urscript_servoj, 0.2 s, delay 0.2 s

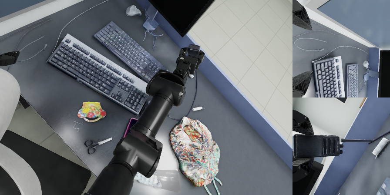R joints -49 -10 0 -48 -159 -15 -6, 810 -375 187, 96 -13 -25, 0 89 -45, 51. L joints 23 23 19 -157 62 73 32, 380 229 173, 81 -12 -58, -14 -99 0, 92. Camera 113 -159 848, 46 -15 -88, 39 -85 35
servoj([-0.8490, -0.1778, 0.0034, -0.8404, -2.7786, -0.2666, -0.1086]) # right
rq_move(113) # right
servoj([0.3951, 0.4031, 0.3401, -2.7479, 1.0874, 1.2748, 0.5551]) # left
rq_move(0) # left

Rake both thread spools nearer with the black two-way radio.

servoj([-0.8899, -0.1687, 0.0128, -0.6719, -2.7867, -0.1426, -0.0502]) # right
rq_move(226) # right
